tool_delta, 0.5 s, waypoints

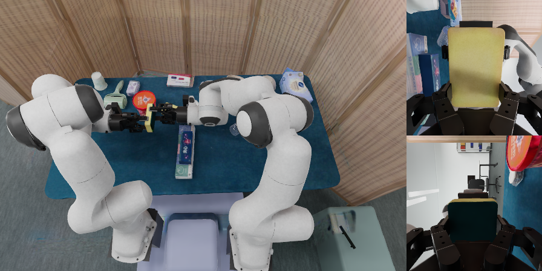R -211 937 615, -100 1 3, 1 100 0, 64. L -233 937 566, 100 1 -1, 1 -100 0, 64. Camera 1141, 1 88 48, 100 -1 0

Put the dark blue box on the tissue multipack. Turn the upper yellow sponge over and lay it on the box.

R500500500501499501480 L498501504500499500521
